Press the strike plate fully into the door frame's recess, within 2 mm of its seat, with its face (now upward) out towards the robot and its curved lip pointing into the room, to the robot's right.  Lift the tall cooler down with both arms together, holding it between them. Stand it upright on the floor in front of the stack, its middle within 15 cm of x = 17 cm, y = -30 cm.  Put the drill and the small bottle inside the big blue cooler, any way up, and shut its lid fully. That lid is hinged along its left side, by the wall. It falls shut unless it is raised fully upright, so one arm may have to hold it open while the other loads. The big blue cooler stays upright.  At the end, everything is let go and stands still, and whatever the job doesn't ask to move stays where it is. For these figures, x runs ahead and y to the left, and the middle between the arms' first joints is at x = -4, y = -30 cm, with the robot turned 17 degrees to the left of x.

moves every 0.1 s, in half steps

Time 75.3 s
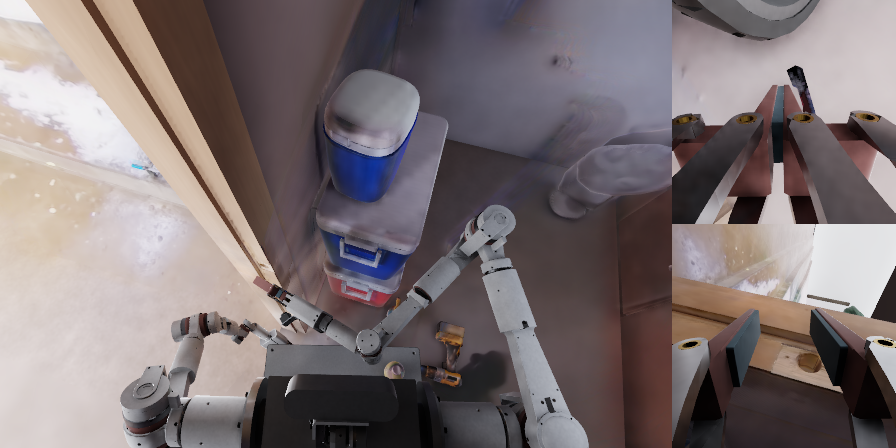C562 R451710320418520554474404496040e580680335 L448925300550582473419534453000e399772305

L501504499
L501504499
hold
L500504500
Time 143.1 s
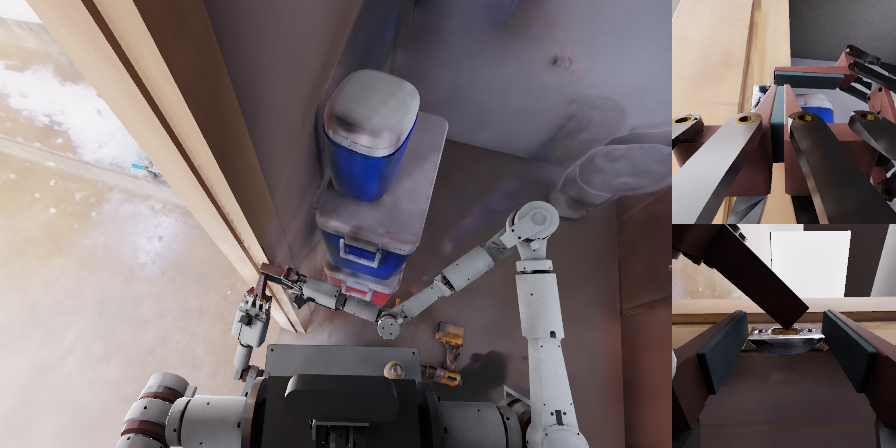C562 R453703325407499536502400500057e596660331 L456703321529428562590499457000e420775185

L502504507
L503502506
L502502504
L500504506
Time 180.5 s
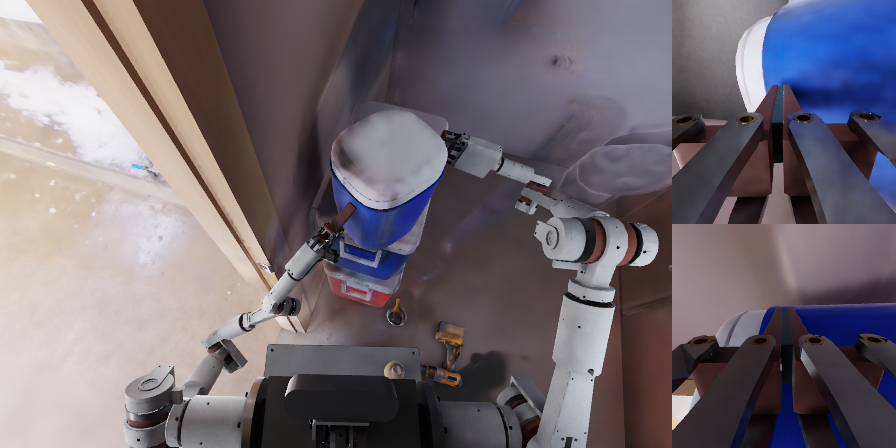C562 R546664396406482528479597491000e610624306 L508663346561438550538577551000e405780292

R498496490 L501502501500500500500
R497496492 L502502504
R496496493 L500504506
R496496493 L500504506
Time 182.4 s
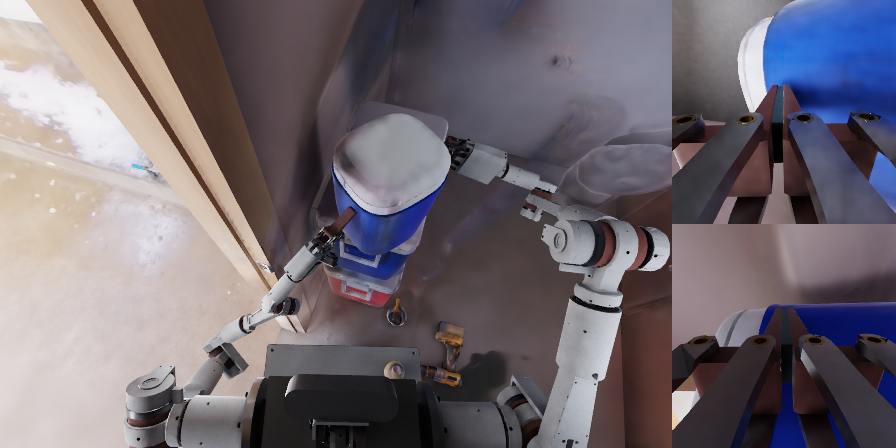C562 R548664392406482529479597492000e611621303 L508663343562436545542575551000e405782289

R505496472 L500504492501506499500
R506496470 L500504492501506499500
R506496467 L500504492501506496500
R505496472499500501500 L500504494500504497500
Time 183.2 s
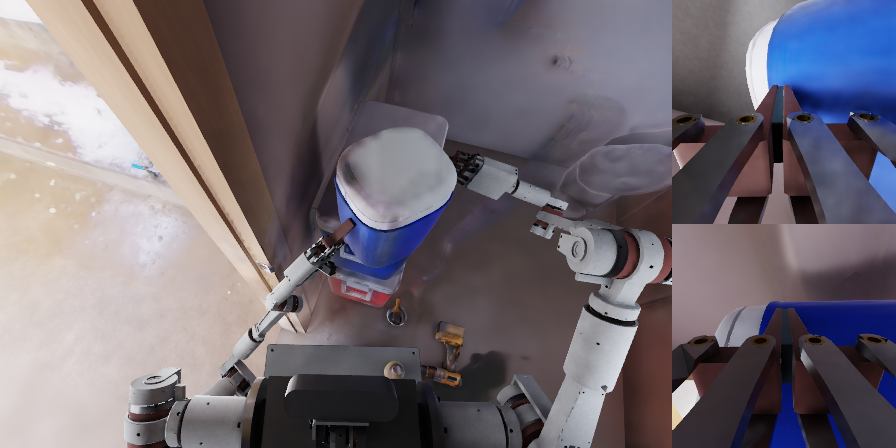C562 R552664381406482530479597493000e613617297 L508663336560427533555567550000e419789271

R500496467 L494506495502506489500
R500496467 L497506492505506489500
R497496480 L499506499501502493500
R491496480 L493506499497502497500
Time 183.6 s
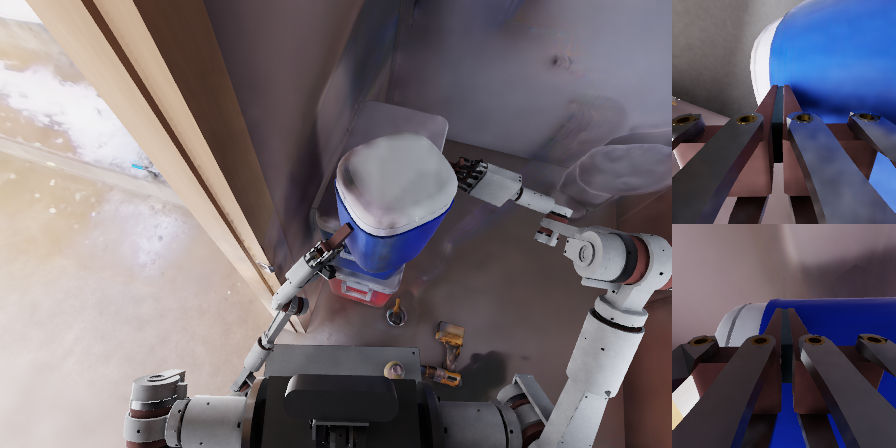C562 R553663376406482530479597493000e614615294 L506663334556422528562562548000e428791261

R486498471 L487504490500504497500
R483496468 L485502486501504499500
R487496476 L490504493e475504504
R485496475500496500500 L488506492500502500500e473504502
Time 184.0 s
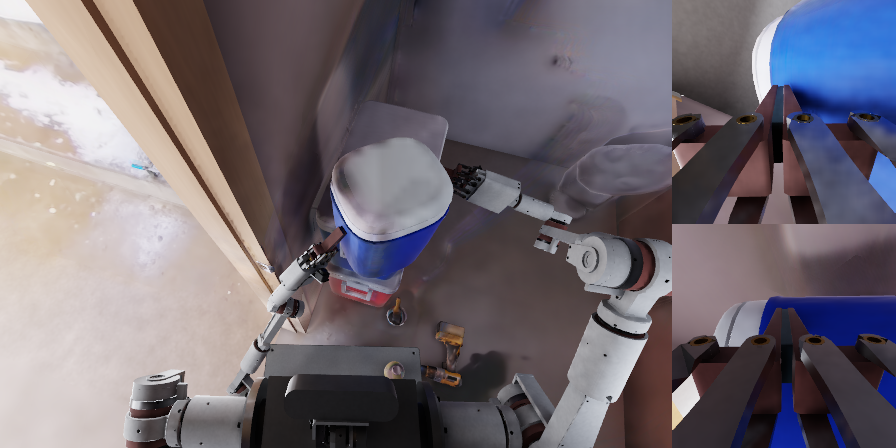C562 R551663371406482530479598493000e613613291 L502663331555421526565561547000e425791260

R484498471 L487506488500504500500
R483498468 L485504486500504500500
R486496474 L488504489500504500500
R485496475501496501500 L488506492500504500500
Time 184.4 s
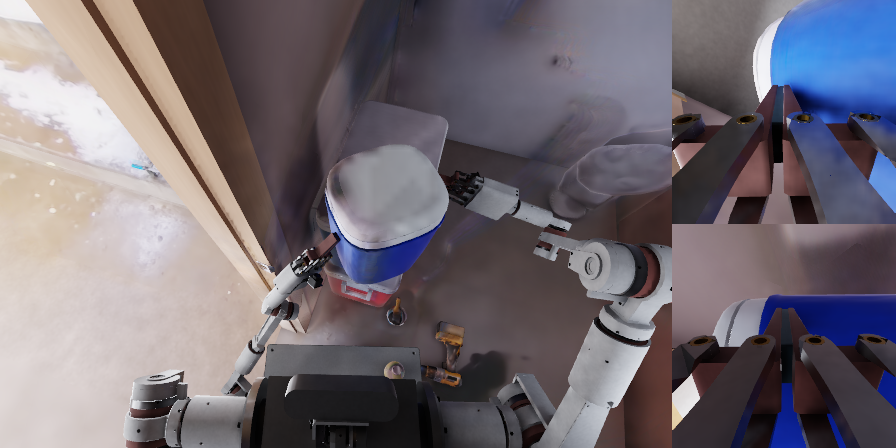C562 R548664366406482529479598494000e612611289 L499663328556420524567560544000e421792260

R482500472 L484506491499504499500
R482500469 L484506491499504499500
R484498474 L488506492
R485498475 L488506492500504500500
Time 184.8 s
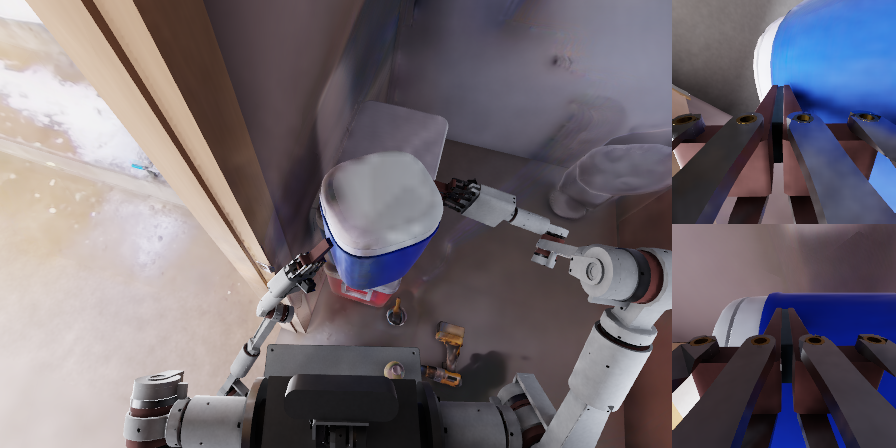C562 R546664362406482528479598494000e611610287 L496663325555420522569559542000e418793258

R484500471500496500500 L487506490500506500500
R483500468 L484506491500506500500
R486498474 L488506492
R486498474 L490506493499504499500
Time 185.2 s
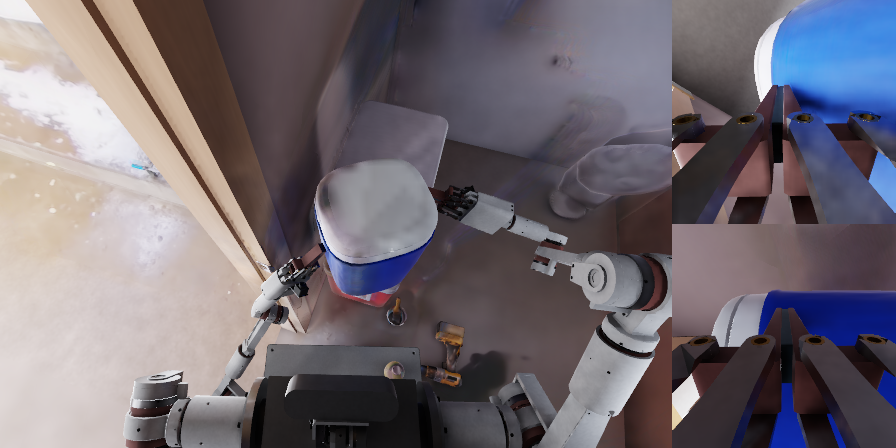C562 R544664357406482528480598494000e609608284 L492664322556419519572558539000e414793256

R484500471 L487506490500506497500
R482500469500498500500 L484506491500506497500
R486498474 L489506495
R487506476501496499500 L490514496499502501500
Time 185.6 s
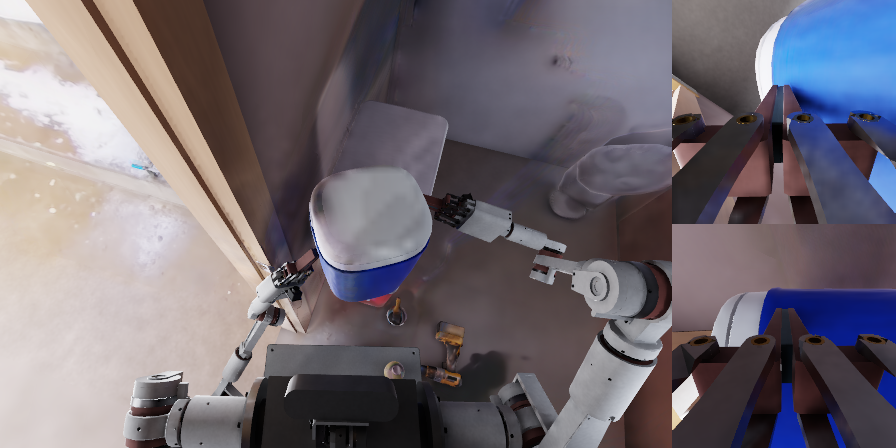C562 R542665352405483528481598495000e608607282 L489664319555418516574557535000e412794253

R484514476 L489520495499504501500
R482514478 L487522496
R487508485 L494514500
R487512488500496500500 L496518502499500501500
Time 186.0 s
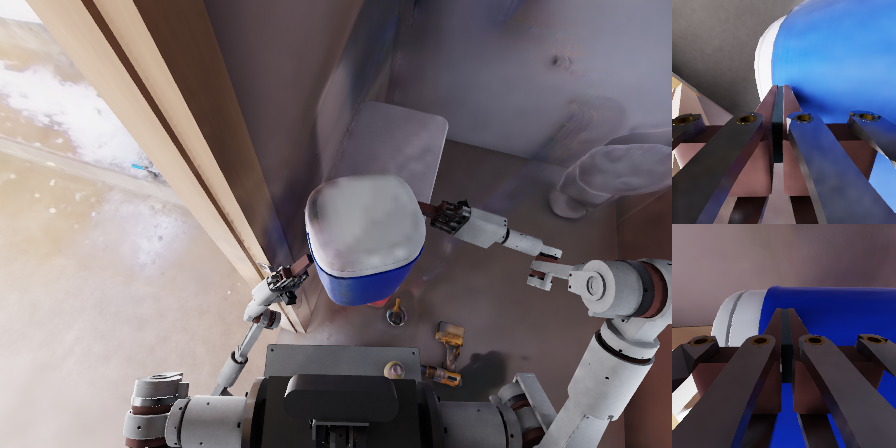C562 R540668349405483527481598496000e608608283 L486668318555418516575557534000e409794249

R487520488 L494526500499502504500
R484522488500494500500 L493530502
R486518489 L493524502e495502476
R488518489 L494524500497500503500
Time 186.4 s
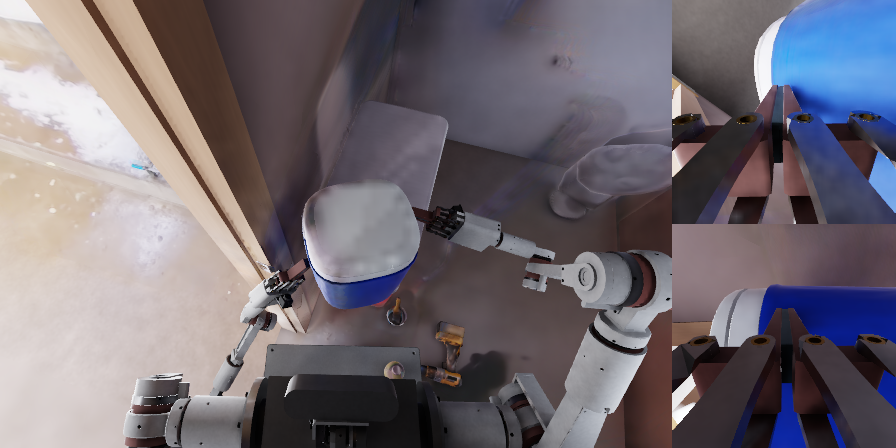C562 R538673348405484525482598496000e607610287 L484672317557419515575558532000e406794245

R485522486500496500500 L494528500496500504500
R485522486 L493530499
R488516489500494500500 L494524500499500504500
R487518488 L497524500
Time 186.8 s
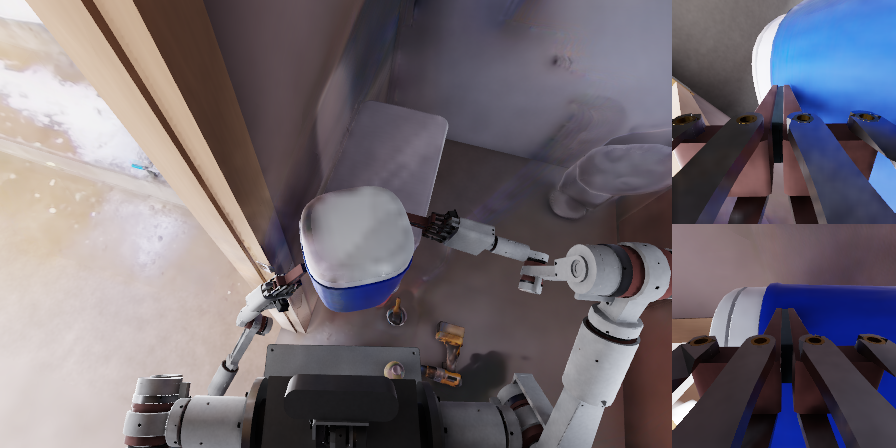C562 R536677347404485523483599497000e607612291 L482677316559421516574560531000e402794240

R487522488 L496528499497498506500e492498473
R485524486497496500500e506512517 L493530499497498506500
R488516489 L494522500
R490516490500496500500 L497522503497500506500
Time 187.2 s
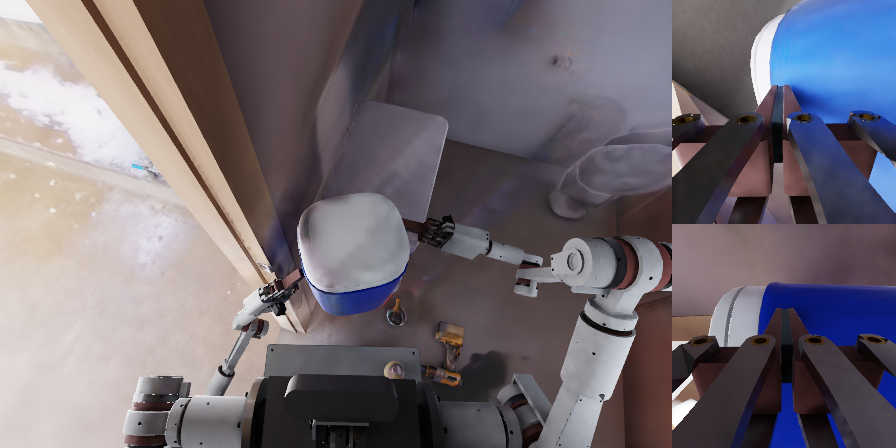C562 R535682346404485523484599497000e608614294 L480682315561422517572563530000e400794235

R487522490 L497528503497500509500
R487524490500496500500 L496532502497498509500
R491514492 L499520501e495498482
R491514492 L499520501497498506500e498498482
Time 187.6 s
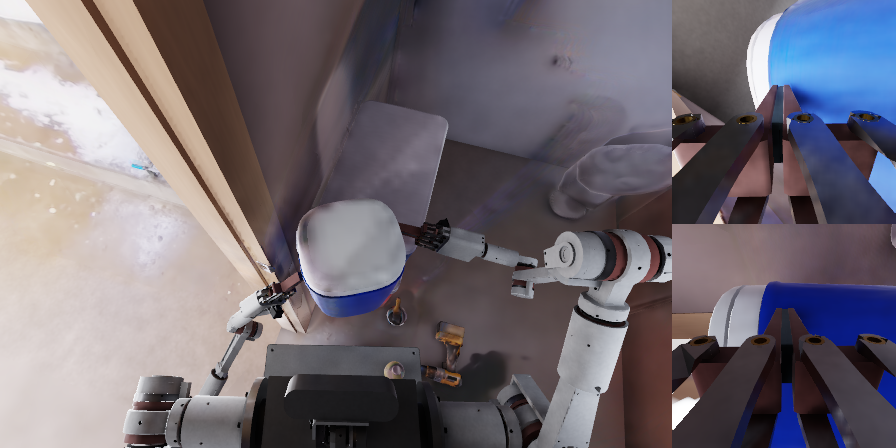C562 R534687345403486522485599498000e608617298 L479687315565426518569567529000e395793232

R488520492499496499500 L497528503497498506500
R488524489 L496530502499498507500
R491514492 L499520501497500506500
R491514492 L500520500497500506500
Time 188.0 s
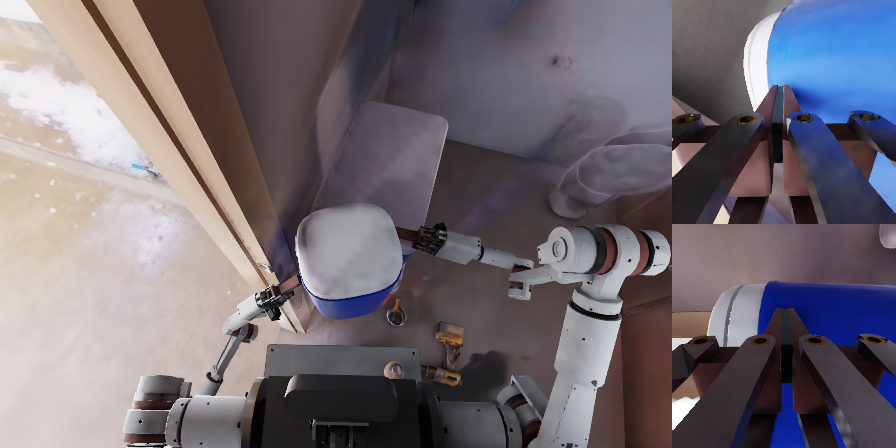C562 R533692345403487521487599498000e607619301 L478692315567429519566570528000e392792229

R490520490 L499526499499498507500
R488524489500496500500 L499530499497498509500
R491514489 L500520500
R493514490 L500520500499498504500e499498483
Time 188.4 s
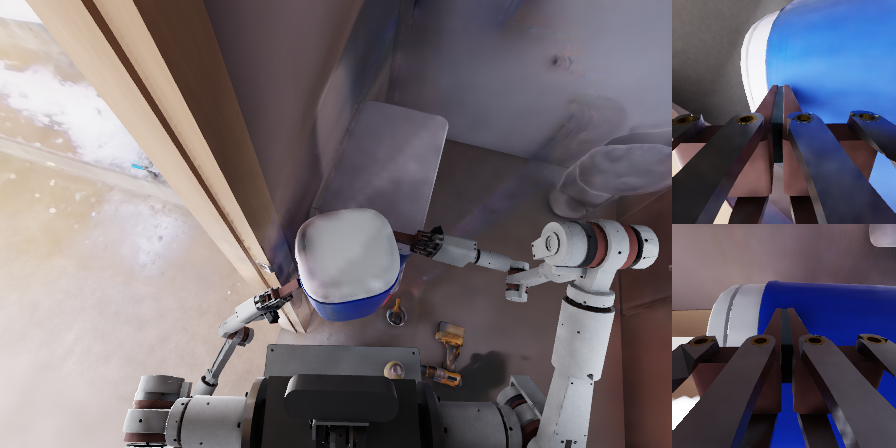C562 R532696344403488520487599498000e607622305 L478696314570432520563573527000e388791226

R490520490 L499526499497498506500e495496479
R488524489499496499500 L497530500496498507500
R491514492 L500520500499500507500
R491514492e509512511 L500520500499500507500
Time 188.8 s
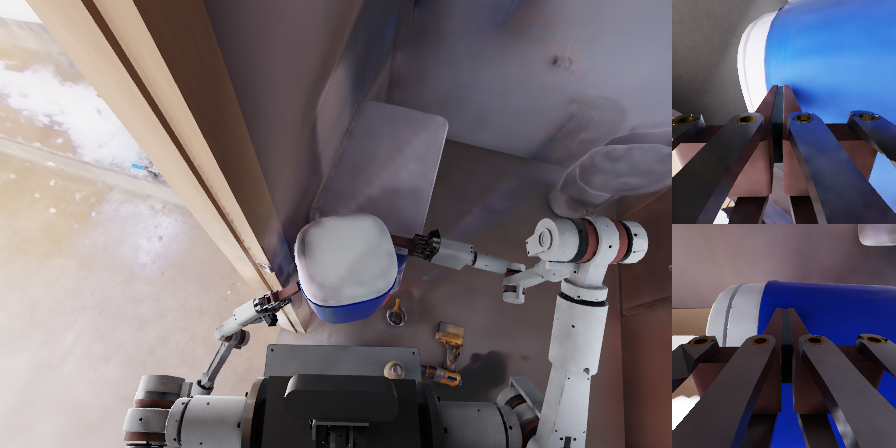C562 R531701344403489520489599499000e607625308 L477701313573436522559576526000e385789222

R493522490e510518518 L499526501497498509500e491494483
R493522490 L499528501497498509500e492494482
R491522492500498500500 L499528501497498509500
R491524492 L500530500497498509500
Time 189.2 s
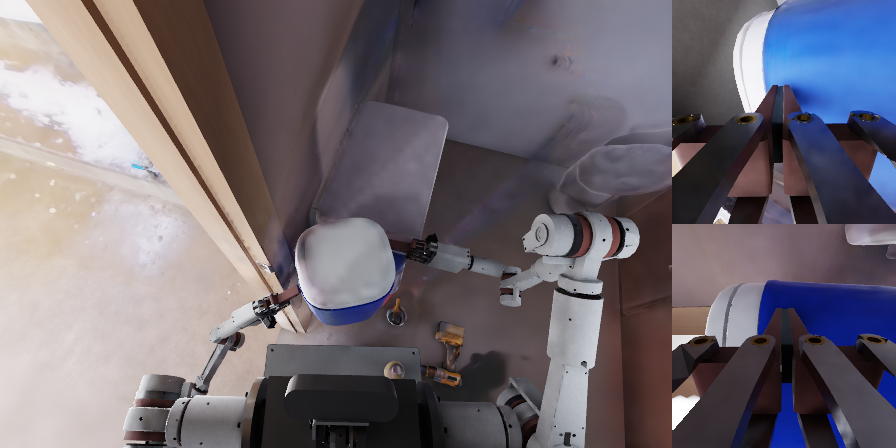C562 R530706343403490520489599499000e608629312 L476706313577440523555580524000e382788219

R491524492 L500530500497498509500
R493524493499500499500 L499530501498500511500
R491524492 L499530501498500511500
R493522490 L499528501497498509500e490492488
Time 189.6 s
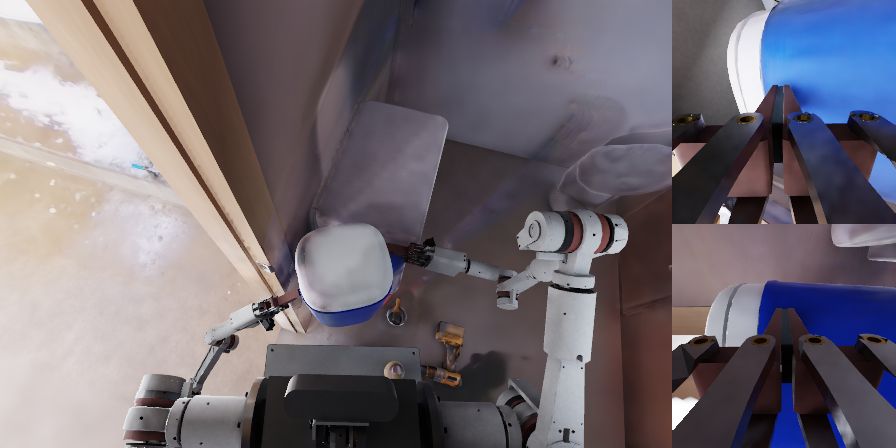C562 R530712343403491521491600499000e608633315 L476712313581447525549584523000e377785218

R493524490500498500500 L500528500497498509500e491494486
R491524492 L499528501496500510500
R491522492500500500500 L499526501497500509500
R493524490 L500526500499500510500
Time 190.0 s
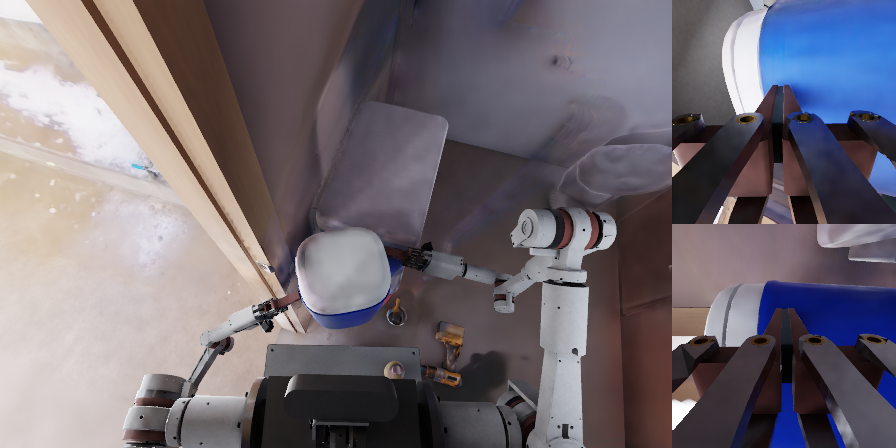C562 R530718343403492522492600500000e608637319 L475718313584453526543588521000e373783216

R493524490500500500500 L500528500498500511500
R491524492 L499528501496498510500
R491522492501500499500 L497526500497498509500e490492490
R491524492 L497526500497500509500
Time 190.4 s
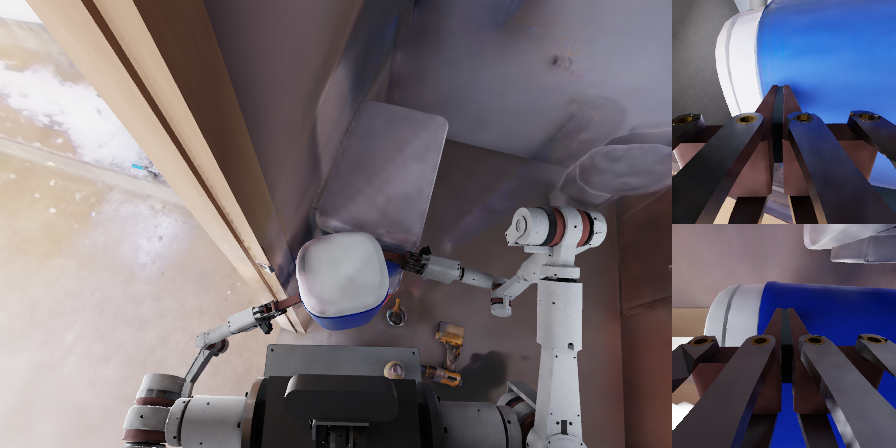C562 R529723342403493523493600500000e608642322 L475724313587460527536591519000e369781214

R491522489 L499524501497500509500
R493524490500500500500 L499526501496500510500
R491524492 L499528501498500511500
R491522492501500499500 L497526500499500510500
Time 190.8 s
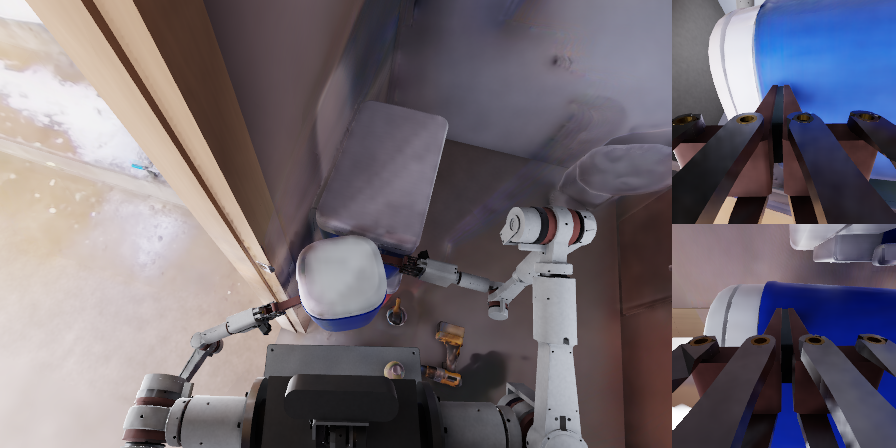C562 R529729342403494524494600501000e608647325 L474730313590467528529594517000e364779214

R491520492 L497522500497500509500
R491518492 L499520501497500509500
R491516492500500500500 L500518500499500507500e496498499
R491514492 L500516500497500506500e500500497
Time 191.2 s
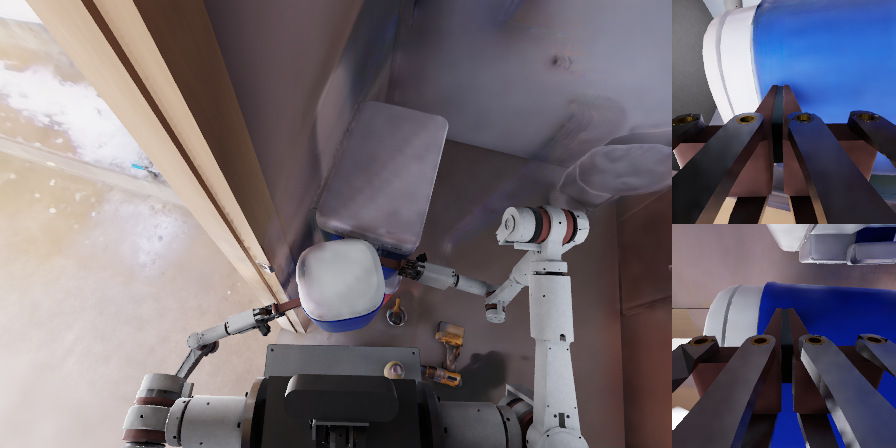C562 R529733342403495526495600501000e608650327 L474735313592474528523596515000e361777214

R491512492501500501500 L499514501499500504500
R493512493 L499514501499500504500
R493510493501498499500 L499512501497500506500
R493510493 L499510501
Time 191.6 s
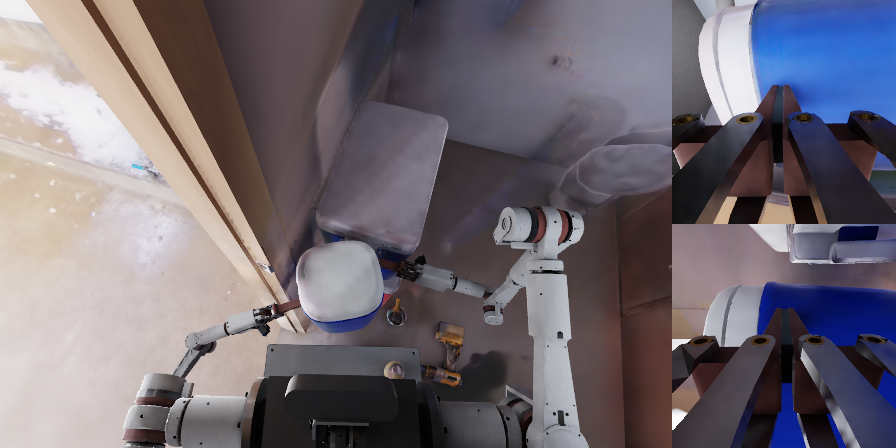C562 R528736342404496526496600501000e608653328 L473738314593478529519597514000e359776214

R493508493 L500508500500500503500
R493506493 L500508500499500504500
R493504493 L500506500
R493504493500500500500 L500506500500500503500
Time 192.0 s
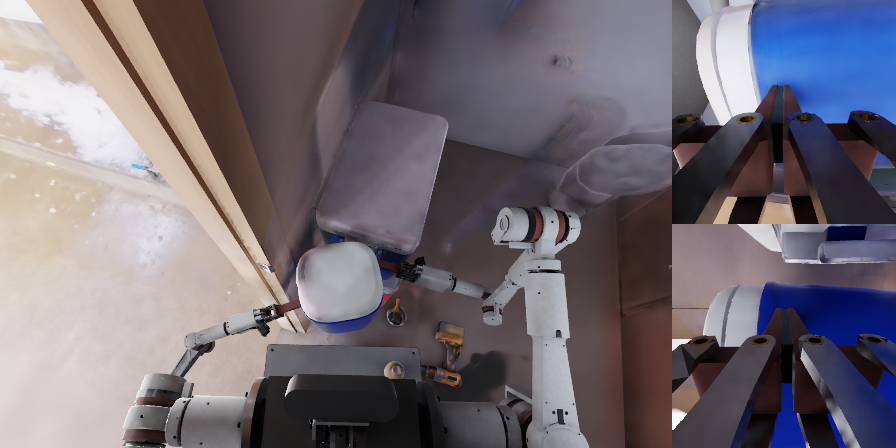C562 R528738342404496526497600502000e608655329 L473740314594481529516598514000e358775214

R493504493 L500506500
R493504493 L500504500499500501500e506504500
R494504492 L500504500
R493502493 L499502501500500503500
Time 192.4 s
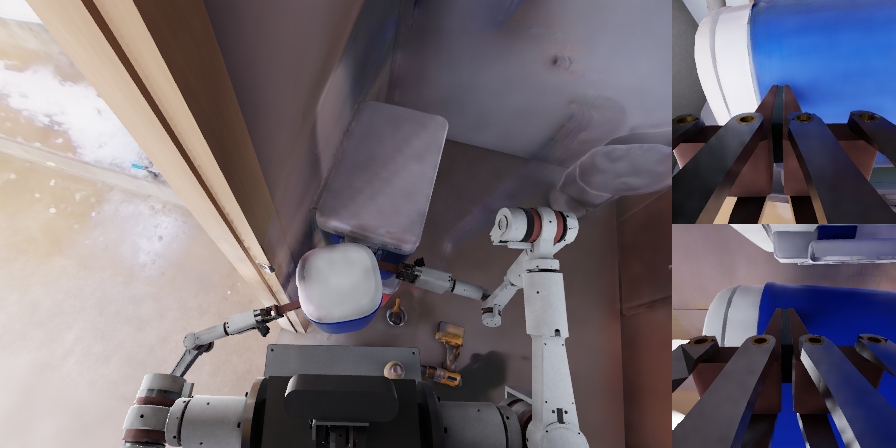C562 R528740341404497527497600502000e608656330 L473741314594482529514598513000e358775214

R493500493 L500504500
R493502493 L500502500
R494502495 L500502500
R494500495501500501500 L500504500499500501500
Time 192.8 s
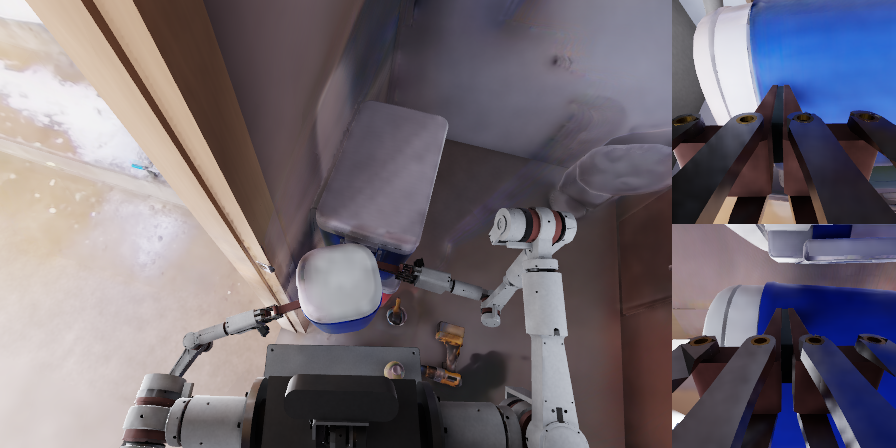C562 R528741341404496527497600502000e608657330 L473742314594484529513598513000e357774214

R493502493
R493502493 L501502501e507504501
R494502495 L501502501500500503500e507506501
R494502495 L500502500
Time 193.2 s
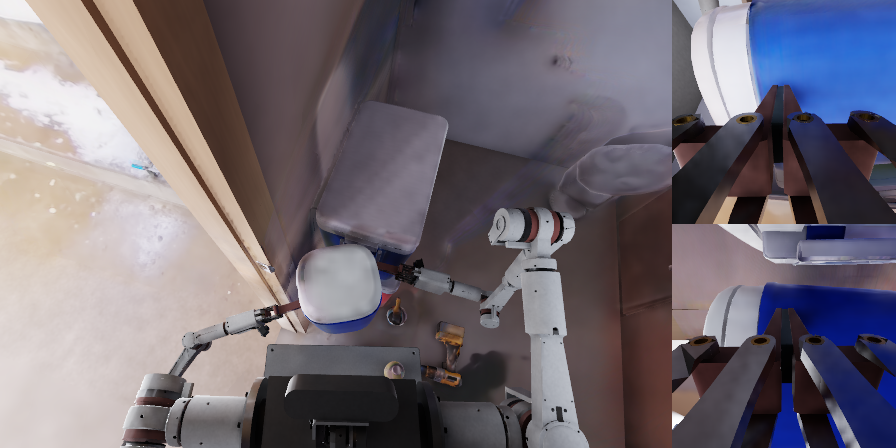C562 R528742341404496528497600502000e608658331 L473743314595486529511599512000e357775214

R493500493 L500502500
R494500492
R496498493
R494498495
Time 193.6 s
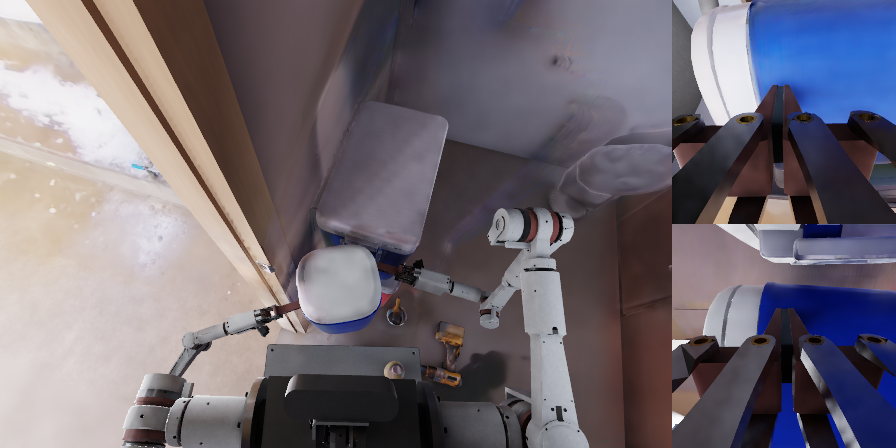C562 R528742341404496528497600502000e608659331 L473744314595486529511599512000e357774214

R493498493
R493496493
R494496495
R494498495
R493498493
R493496493
R494496495
R494496495
R493496493
R494498492
R496498493
R494496495
R493502493501500499500 L500504500499500501500
R491508492 L500508500499502504500
R491508492 L501508501497502506500
R490508493 L501510501
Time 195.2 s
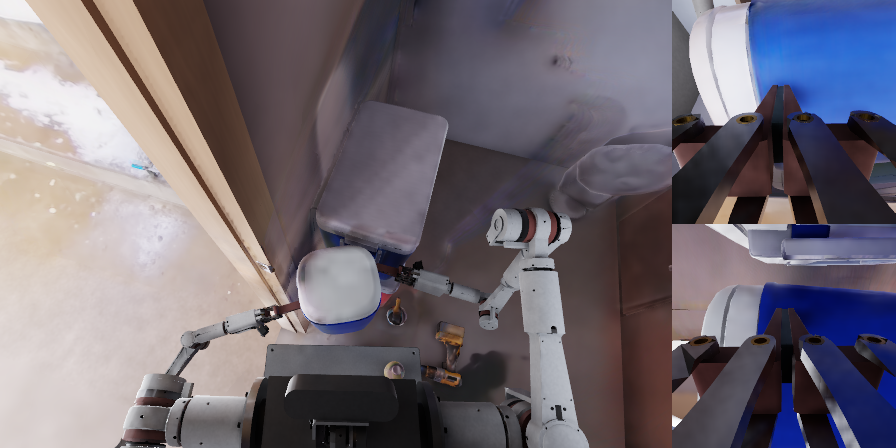C562 R528745341404498529498600503000e607661332 L473746314595489528508599511000e355773216

R488508492 L500510500499500504500
R490508490500500500500 L500510500
R490508490 L500510500499500504500
R490508490 L500510503
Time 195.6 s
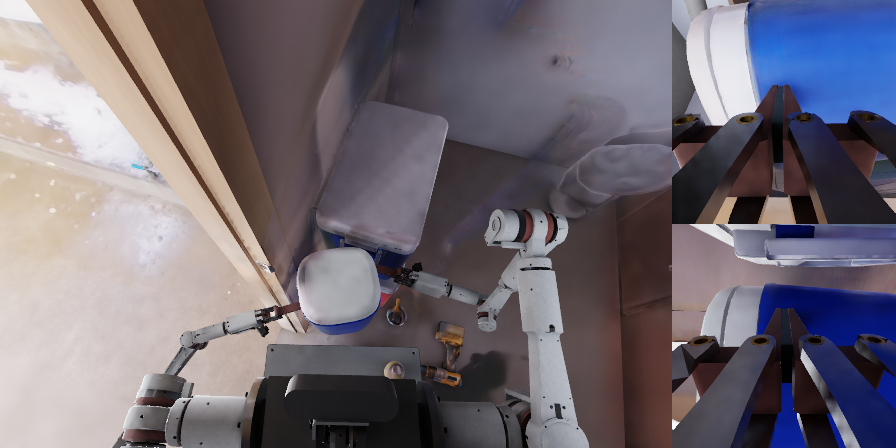C562 R528747341405498530499600503000e607663333 L472748314596492528505599511000e353772216

R490508493 L500508503499500504500
R490508493501500501500 L500510503497500506500
R490508493 L500508503e500502506
R490508493 L502508504499500504500e506506505
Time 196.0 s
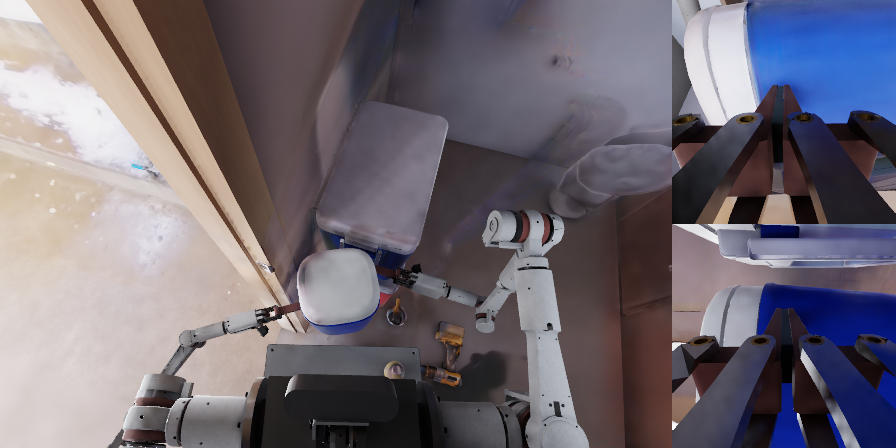C562 R527750342405498531499600503000e607666334 L472751315596496528501600510000e352772217

R490508496500500500500 L502508504
R490506496 L502508504499500504500
R490506493 L502510504
R490508493500500500500 L502508504499500504500
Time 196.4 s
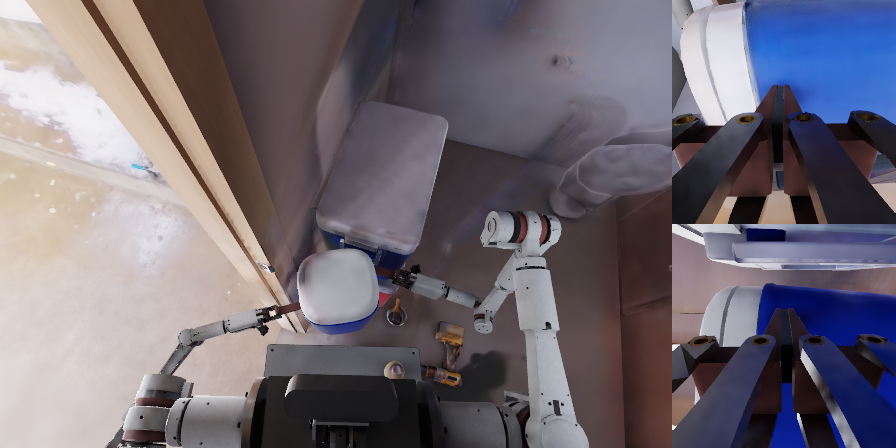C562 R527753342405499532500600503000e607668334 L472753315596500528497600509000e351771218

R491508495 L502508504
R490506493 L502508504499502504500
R491508495501498501500 L502510504
R491508495 L502508504499500504500
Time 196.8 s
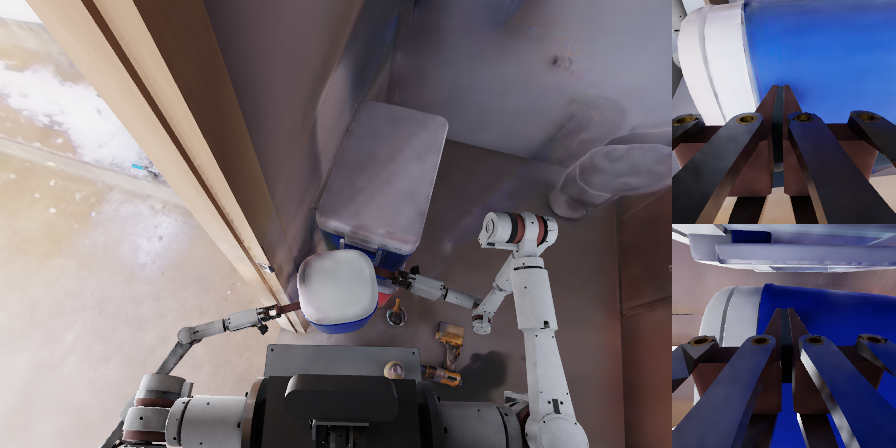C562 R527755343405500533501600504000e607670335 L471756316596504528494599508000e349770220

R491508495500500500500 L502508504
R491508495 L502508504497500503500
R491506495 L502508504499500504500
R491506495501500501500 L502508504499500504500
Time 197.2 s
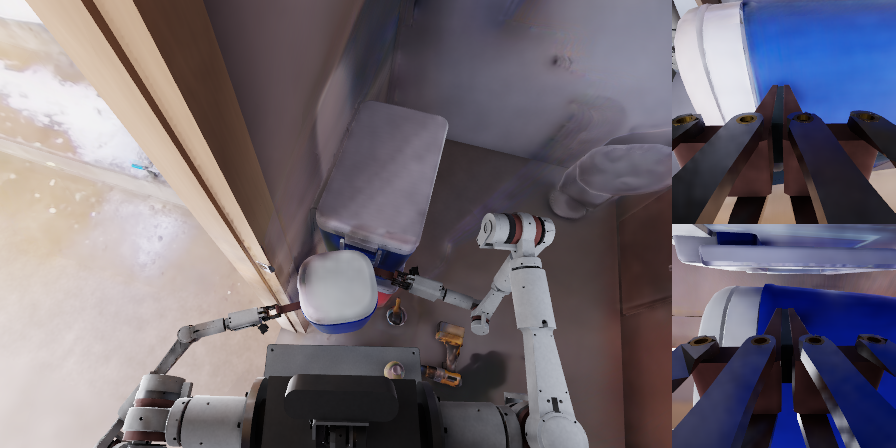C562 R527758343406500534502600504000e607673336 L471758317596507528490599507000e347769222

R490502493 L503504503
R491502492 L501502501e506506503
R490504493 L503504503499500501500e506506503
R490504493 L503504503
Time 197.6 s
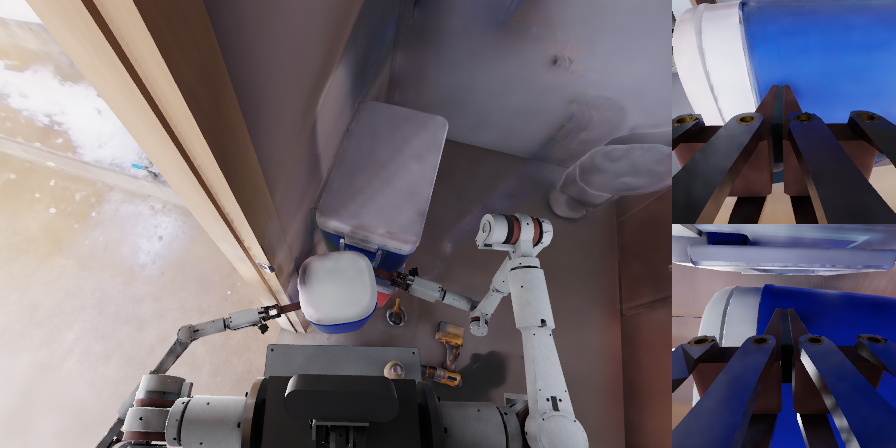C562 R527759343406500534502600504000e607674336 L471760317596509528489599507000e347769222

R491502492500498500500 L501502501499500501500
R491502492 L501504501
R491502492 L503502500499500501500
R491502492 L503502500
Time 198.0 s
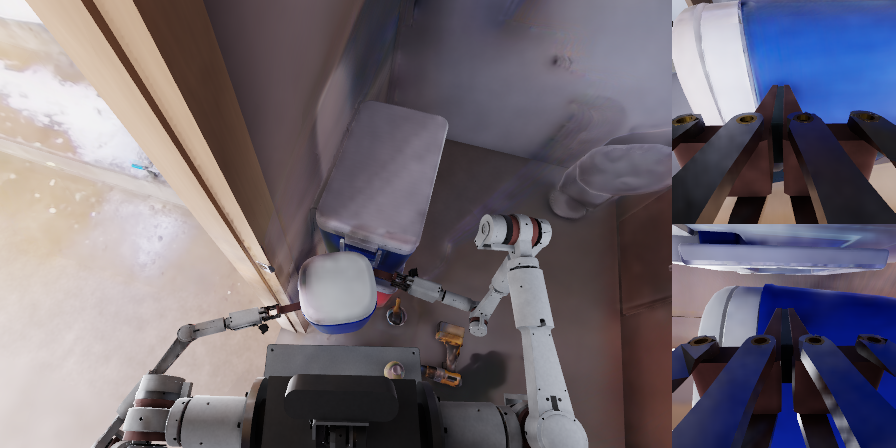C562 R527761343406501534502600504000e607675336 L471761317596511528487599507000e346769223

R491500492 L503502500499500501500
R491500492 L501502501
R490500493501498499500 L501500501499500501500
R490500493 L503500500
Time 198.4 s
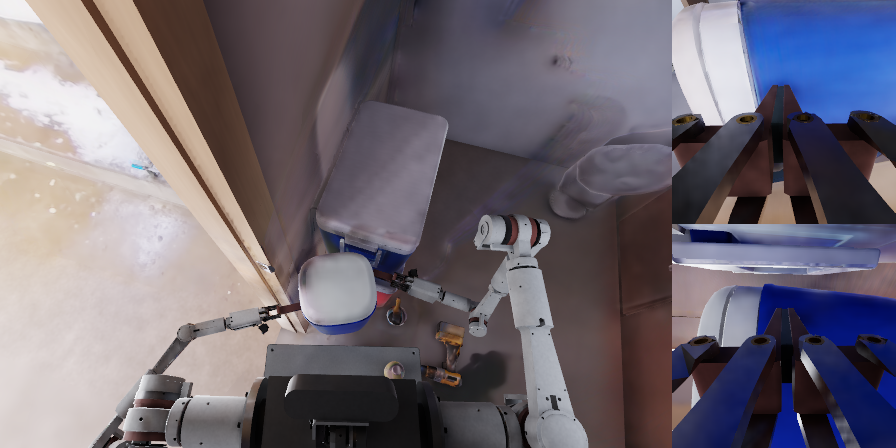C562 R527762343406502534503600504000e607676336 L471762317595513527485599506000e346768223

R491500492 L503500500e508506497
R491500492 Le510508498
R491500492 L501500501499498501500
R491500492
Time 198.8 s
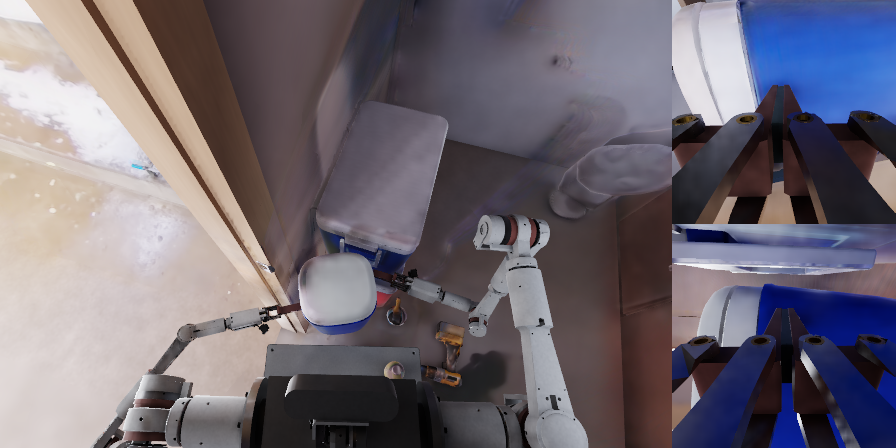C562 R527763343406502534504600504000e607677337 L471763317595514528484599506000e346769223

R491500492 L503500500
R491500492 L503502500
R491500492 L501502501499500501500
R490498493
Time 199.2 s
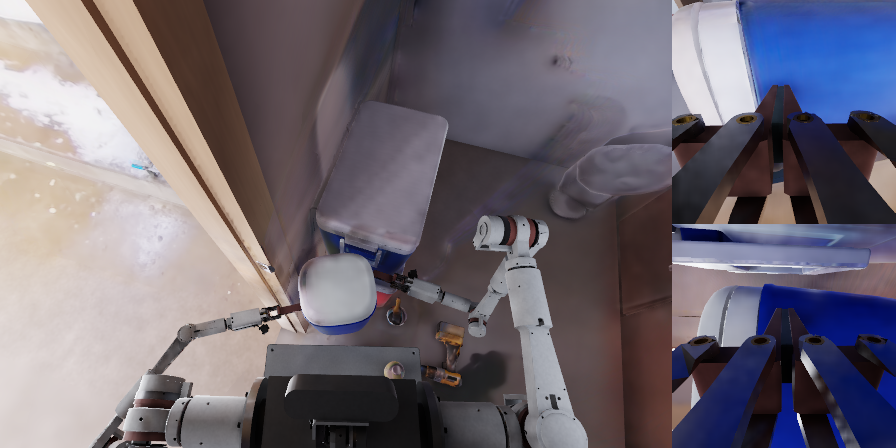C562 R527764343406502534504600504000e607677337 L471764317595515528483598505000e346768223

R491498492 L503496500e508506500
R491496492 L503496500e508508497
R490496493 L501496501
R491496492
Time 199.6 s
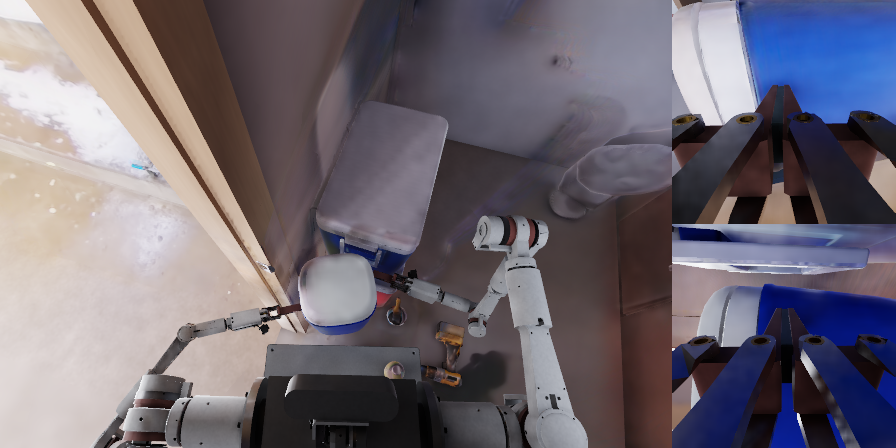C562 R527764343406502534504600504000e607678337 L471764317595515528482598506000e346769223

R491494492 L501496501
R490494493 L501496501
R493496493 L503496500
R491496492 L503496500
R491496492
R491496492 L501496501
R493496493 L503496500
R490496493
R490494493
R491506492 L501508501499500504500
R491520492501496499500 L501520501497500509500
R491514492 L501512501
R491510492 L501508499499498504500
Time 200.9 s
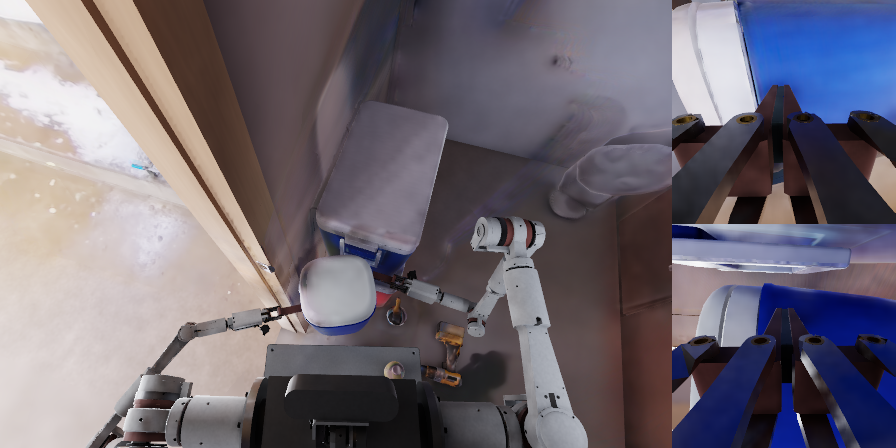C562 R527767343406503534505600505000e606680337 L470767317594520528478597505000e344767225

R493516490 L501516499496498507500
R493518490 L500516500496500507500
R491516492501498499500 L501514501497498506500
R493514493 L501512501497498506500
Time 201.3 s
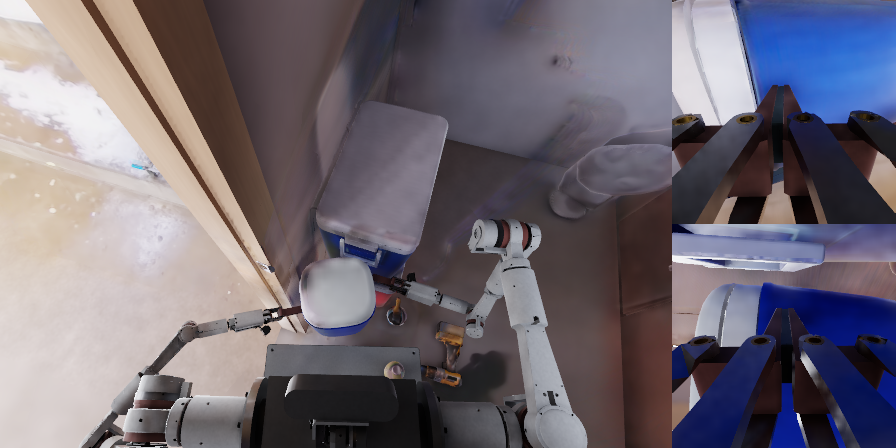C562 R527772342406504534506600505000e606684338 L470771317592527528472596502000e342766227

R491512492 L503512500497498506500
R494512492 L501510501499498504500e501502501
R493512493 L501510501499498504500e503502500
R493512493500498500500 L501508501499496504500
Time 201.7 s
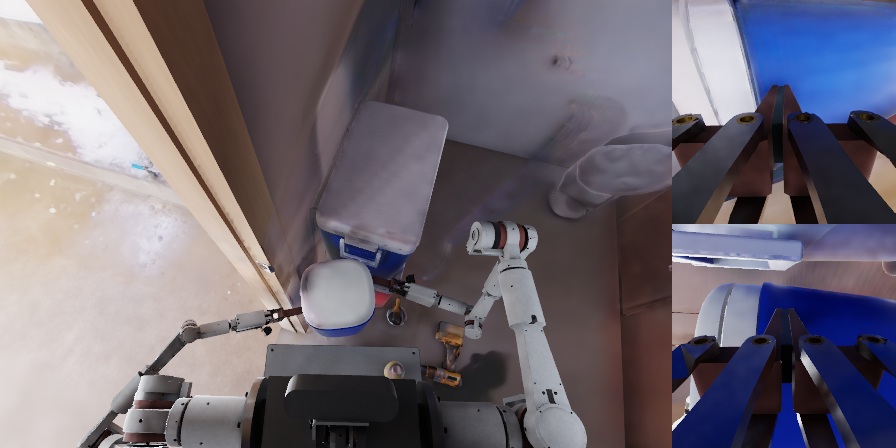C562 R527775342406505534507600506000e606687338 L470775317590531529467594501000e341765228

R493510493 L503508500
R493510493 L503508500497498503500
R493510493500498500500 L501510501499498504500
R493508493 L503508500499498504500
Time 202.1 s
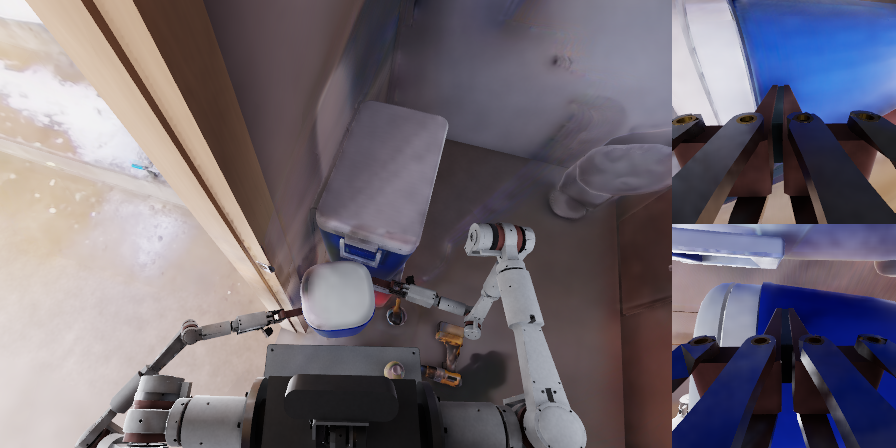C562 R527778342406506533508599506000e606690338 L470778317589535530463593500000e340765229

R493508493 L503508500
R493510493500498500500 L501506501500498503500
R491510492 L501508501499496504500
R491508492 L503506500497498503500
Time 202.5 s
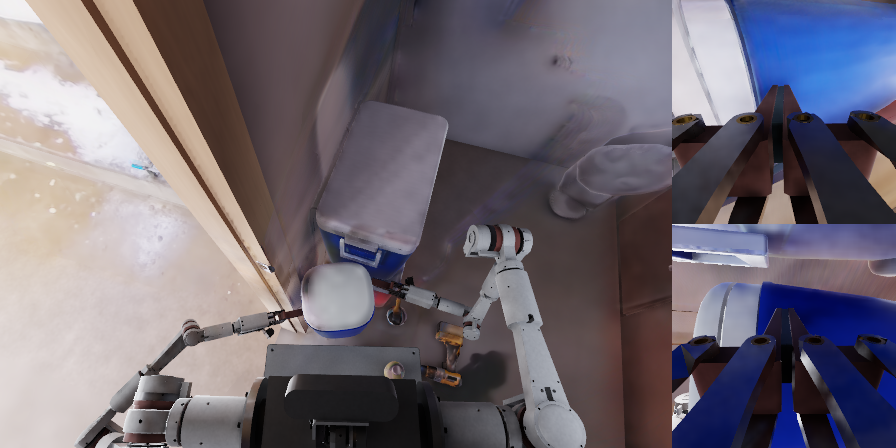C562 R527781342406506533509599506000e606692339 L470781317587539531460591498000e340764229

R493510493500498500500 L503508500497498503500
R493512493 L501510501e511510494
R494512492 L501510501499498501500e512512490
R494512492500500500500 L503510503
